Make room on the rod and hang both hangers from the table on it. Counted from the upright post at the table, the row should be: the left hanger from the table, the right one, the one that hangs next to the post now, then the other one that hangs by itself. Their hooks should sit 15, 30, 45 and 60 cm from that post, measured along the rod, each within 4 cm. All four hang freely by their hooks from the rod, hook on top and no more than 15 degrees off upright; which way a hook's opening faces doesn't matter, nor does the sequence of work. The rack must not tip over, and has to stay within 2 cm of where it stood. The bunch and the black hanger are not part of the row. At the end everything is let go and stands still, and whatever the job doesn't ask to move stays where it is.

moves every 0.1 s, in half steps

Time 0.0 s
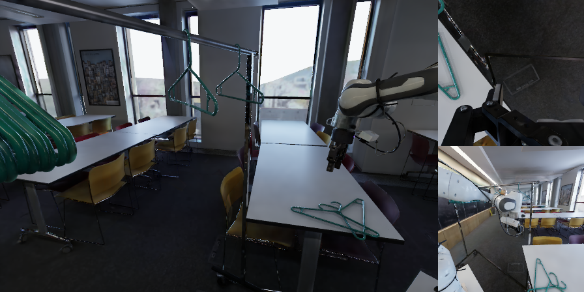C517 R612587446486599493430485430088e660504338

R480484485504502501500
R459468469507504504500
R426440445515508509495
R402418424521510511495
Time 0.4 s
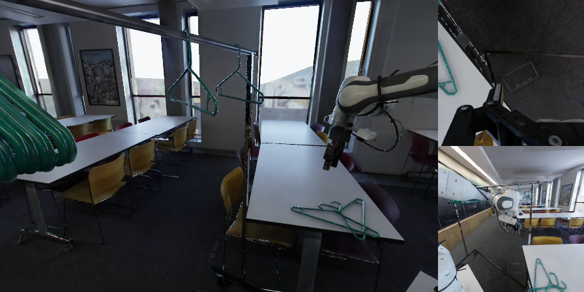C517 R605583443485599496430486430084e661505334

R386402407526514514493
R381398396529514515500
R382398394529516517495
R387402397529516517500
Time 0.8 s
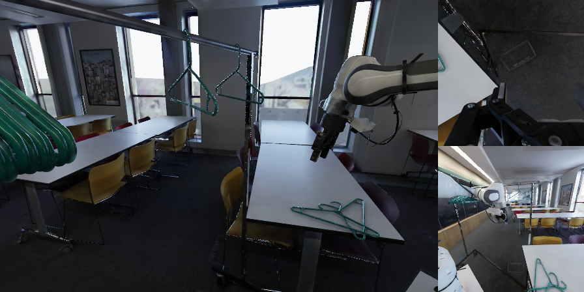C517 R585567429479597510427491433078e667507322

R388406401527516518494
R389406404527516518500
R386408407527516516493
R384406408527516516500
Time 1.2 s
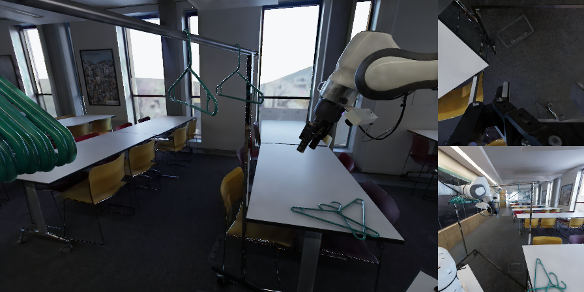C517 R567553414473593525423495436071e670510313

R383402412527516516494
R382398417527516516500
R383394421528518513494
R382394427528518513500
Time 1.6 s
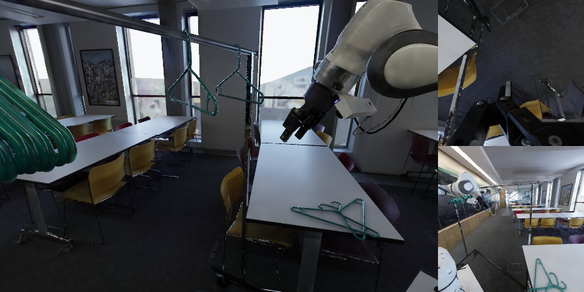C517 R548538397467586539420496441065e668511308

R381392429528518512493
R375392433528518512500
R372392434526518512494
R370392434526516512500
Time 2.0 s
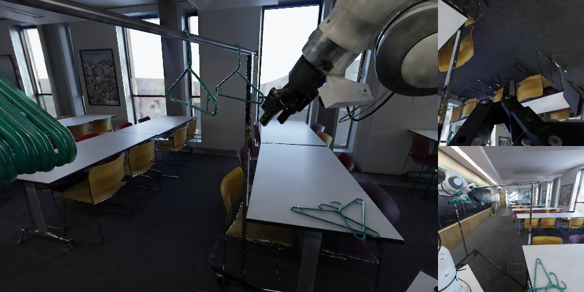C517 R530523383464576554416499446057e660511306

R373394438523516511495
R376396441521516511500
R383404462517514510500
R392412480513512511500
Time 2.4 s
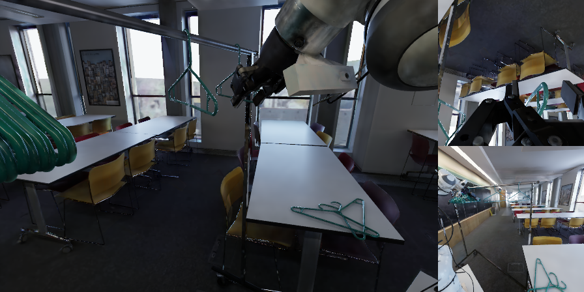C517 R514512372464567565413501451054e649510307

R414432512506510509500
R434448533501508506500
R461464535497506505500
R482472525
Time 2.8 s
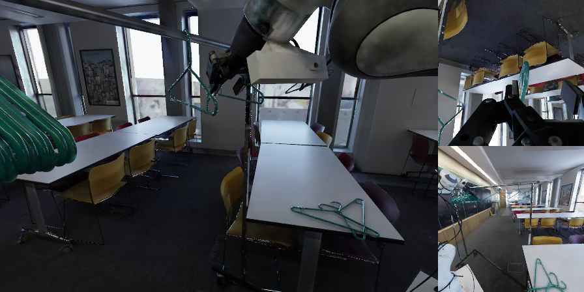C517 R502505374464563569411500454054e637509315

R495478512
R501484504
R502488501
R502490501
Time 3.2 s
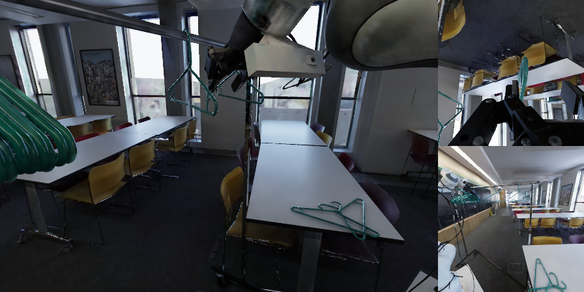C517 R502503375464564568411499454054e636509317

R501492504
R501494506
R500498506
hold
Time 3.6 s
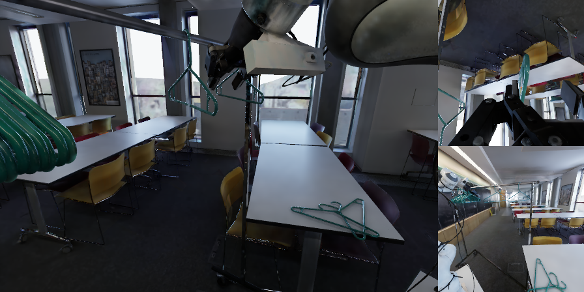C517 R502502375465564569411499455054e636509318

hold
hold
hold
hold
R495512514502500500495
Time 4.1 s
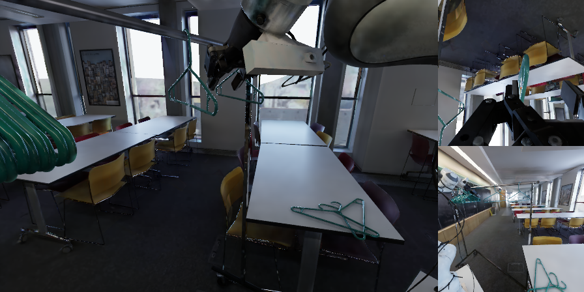C517 R502503375465564568411499455053e635509318

R489526530500498500495
R482546552500498500491
R472560569500498502495
R471562571500498502494
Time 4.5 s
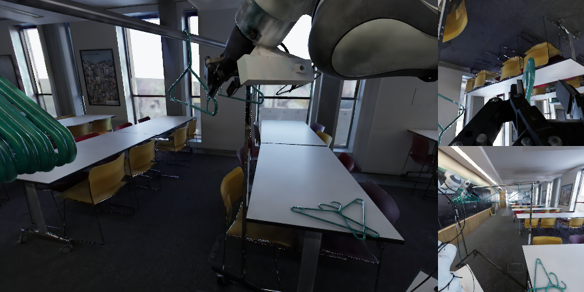C517 R500508382465564568411499455043e635508320

R472560567
R475548546
R477538531
R481524515503498503460
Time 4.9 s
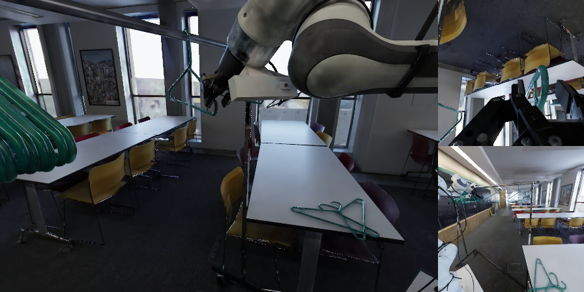C517 R498514390465565568411499455040e634508324

R487514505503498503460
R490510502502498501462
R492508502502498501472
R492506502502498501483
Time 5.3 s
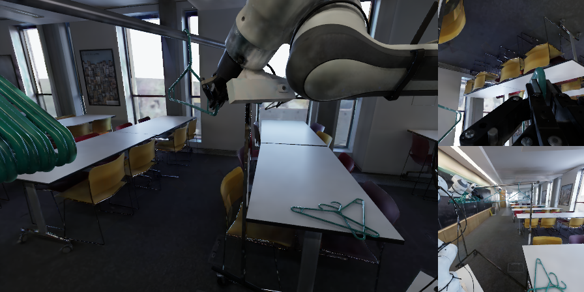C517 R497515390465565568411499455010e633508324

R494506501502498501491
R495506503502498501491
R497506503502498501491
R500504502
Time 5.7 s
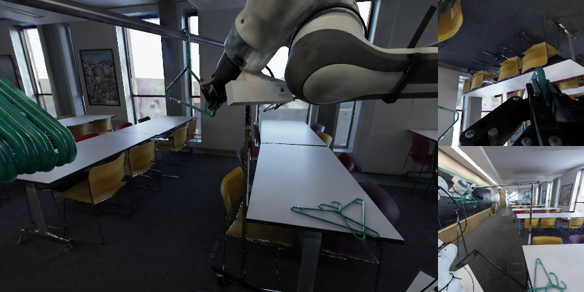C517 R496515390464564568411498454009e633508324

hold
R504500501
R504500499
R504484484500492500491
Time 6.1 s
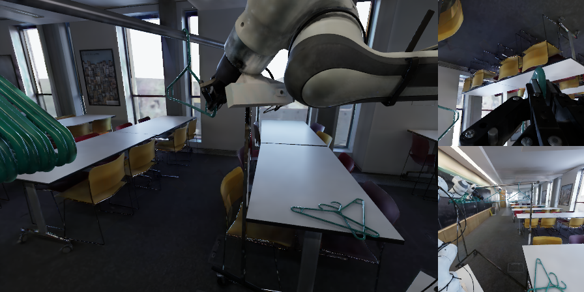C517 R496516391464563568411499454009e634508324

R503468472500482500491
R502470452498466499491
R501478440500454498491
R501490438500450498491
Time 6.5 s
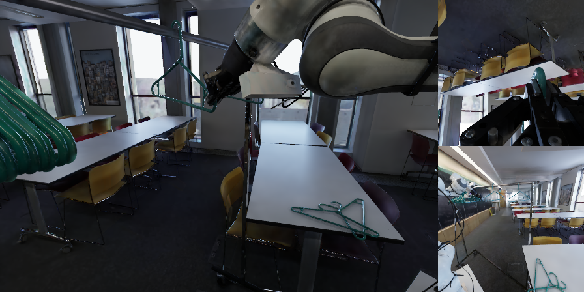C517 R495511384452564561420497440009e639507322

R500500442501450498491
R500514452503456497491
R498526461503460497491
R498534476501472498491
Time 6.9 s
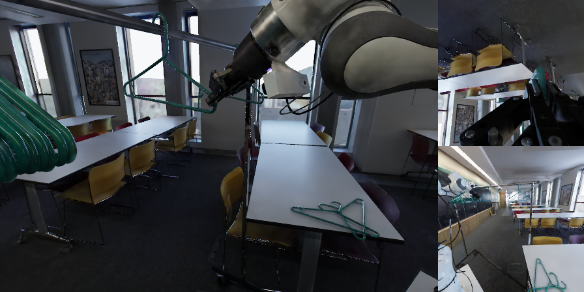C517 R495512378440563550434497424009e645507319

R500534484501482498491
R499526490501490496540
R499518490501494496540
R499512490499494496540
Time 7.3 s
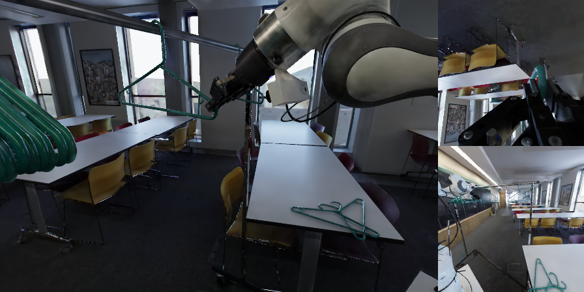C517 R495514377439563548437498422019e646507319

R498510490499494496537
R498512490499496496528
R498512490499496496518
R498512492500496498509
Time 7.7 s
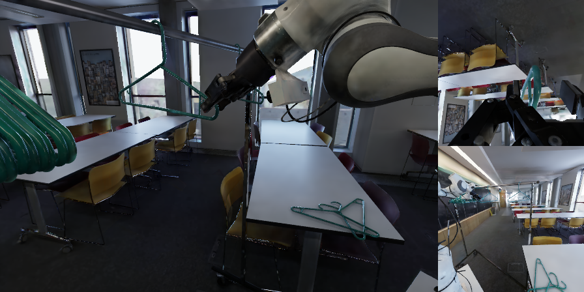C517 R495515377439563547438498421051e647507319

R498508492
R499504496
hold
hold
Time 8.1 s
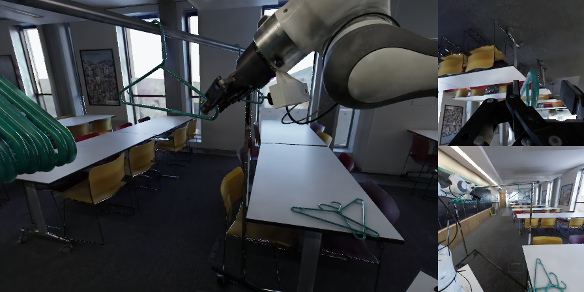C517 R495516376438564546439499421051e647507318

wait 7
R519496485
R540492469
R581484453
R615476440501504498500
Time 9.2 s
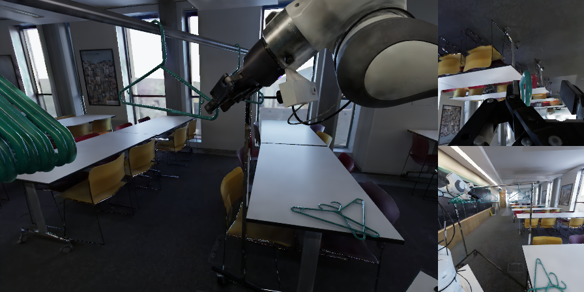C517 R499514371437563545440497420051e651508314

R632476493501512498500
R637476550501520498500
R619486610501526496500
R595496645499526496500
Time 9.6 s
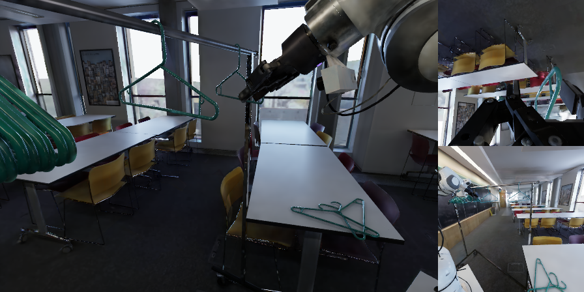C517 R517509378441562552433498426051e661511306

R574500659499526494500
R565500665499526494500
R559494665500526494500
R557490665500526494500
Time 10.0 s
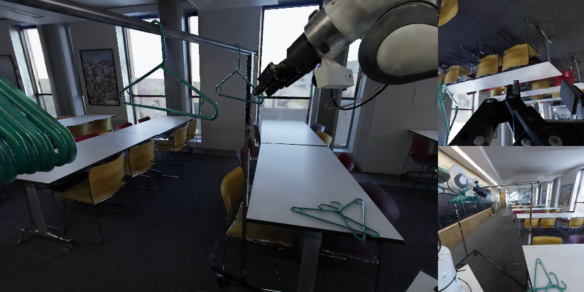C517 R529508402450563559423498436051e659510308

R552486664501524496500
R549482667501524496500
R543480662501522496500
R541480659501522496500
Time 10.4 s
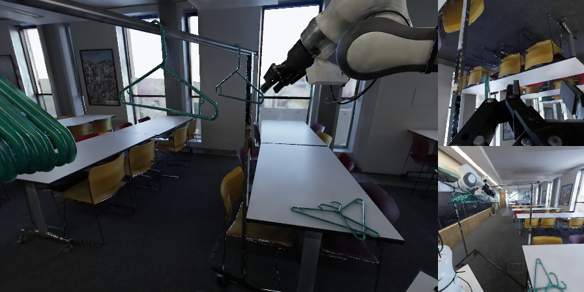C517 R538507423458563565416499446051e655508312

R532480641501520496500
R526480626501518498500
R515484599501514498500
R511486582500512498500
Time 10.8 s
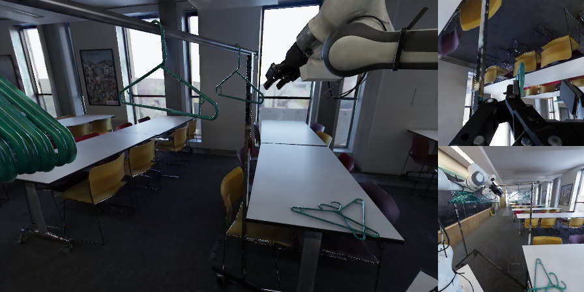C517 R545505442465563569411500454051e650506320

R502488555500508500500
R497490536
R493494522
R494494516
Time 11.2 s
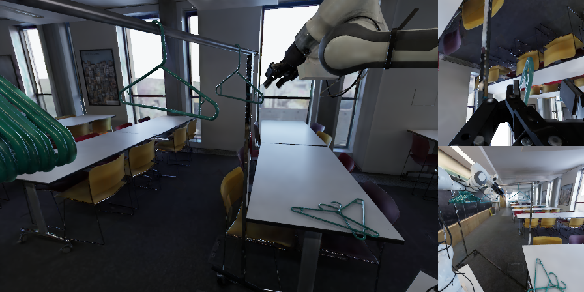C517 R546504446466563569410500455051e649506323

R494496516
R493498512
R494502508
R494504501
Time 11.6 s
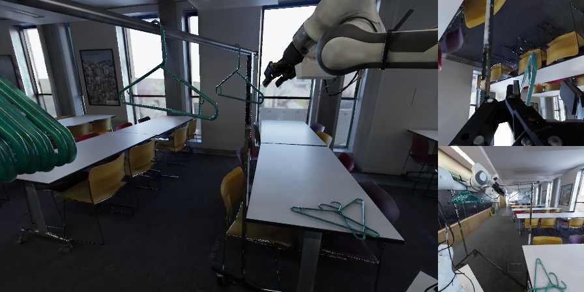C517 R545504448466563570410500457051e648505324

R497504497
R499502494
R500500494
R503500495
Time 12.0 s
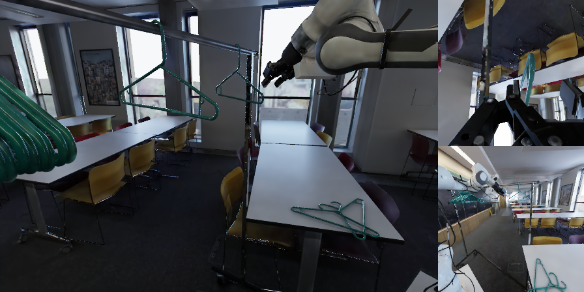C517 R545504448467563570410500457051e648505325

hold
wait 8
R497514513
R490526525
R481544546500500500492
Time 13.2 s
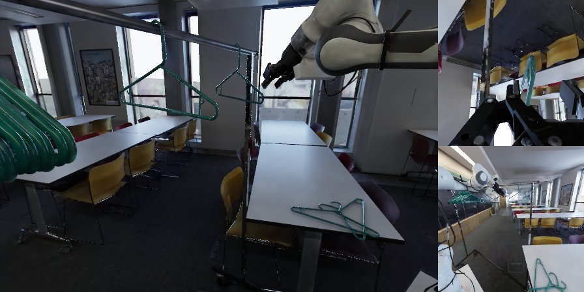C517 R545505448467564570410500457051e648505325

R468554562500500500492
R463554567502500501492
R461548564
R466536552
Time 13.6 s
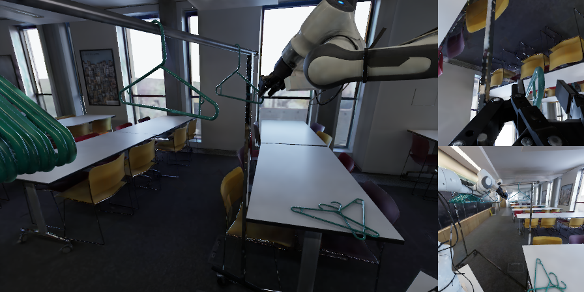C517 R542514456469565569409502458041e645505331

R473524540
R480508526503498503460
R484500517503498503460
R486494512503498505462
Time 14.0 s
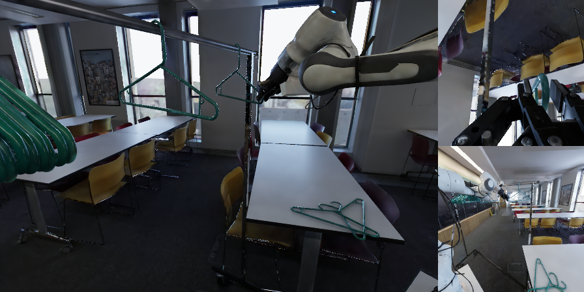C517 R540517459469565569409502458028e644505334

R486492510503498505472
R486494510503498503483
R488496509501498504491
R488496509501500504491
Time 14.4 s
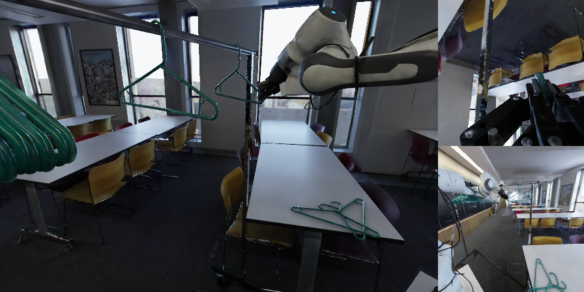C517 R540517460468564570410501457010e644505334

R492496508501500504491
R493494506
R497494503
R498496500
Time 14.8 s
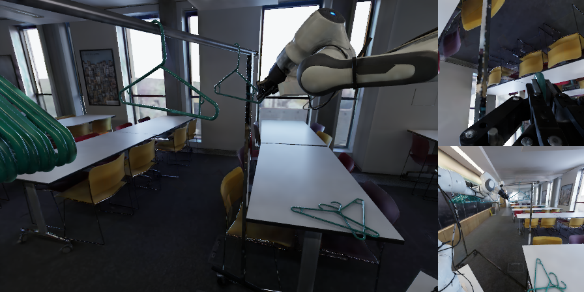C517 R539516461467563570410500457010e644505335

hold
R494486483500496498491
R487472466500492498491
R474474430500484498491
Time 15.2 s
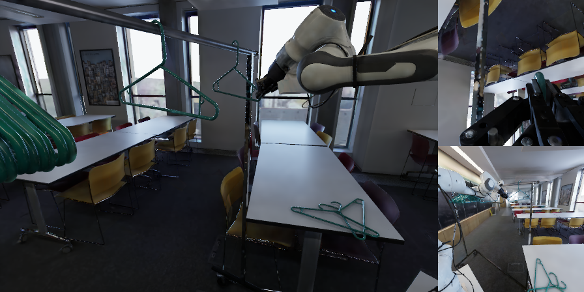C517 R537514459465562570410499456010e644505335

R466484399497476497491
R462496376497470497491
R463504363499468494491
R466512360499466494491
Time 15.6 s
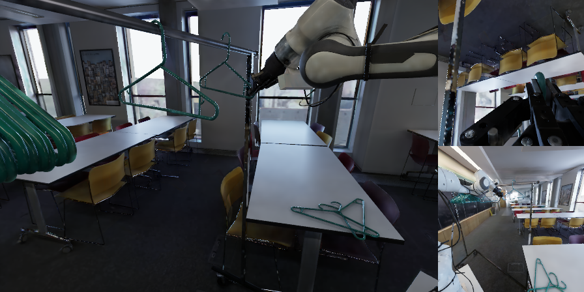C517 R527510443456562565417498444010e645505330

R469516363499466494491
R471516369499466494491
R470514374501468496491
R470514382501468496491
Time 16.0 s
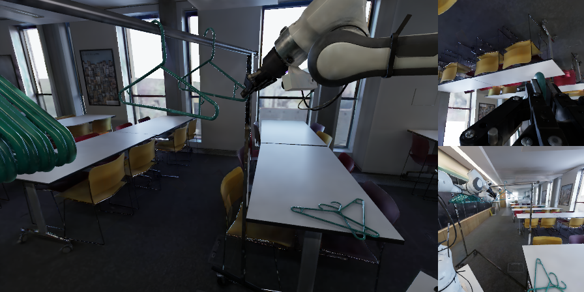C517 R519511424447563557427500432010e649505325

R471512386500468498491
R478520405500474498491
R485528423500478498491
R496532453501484498491
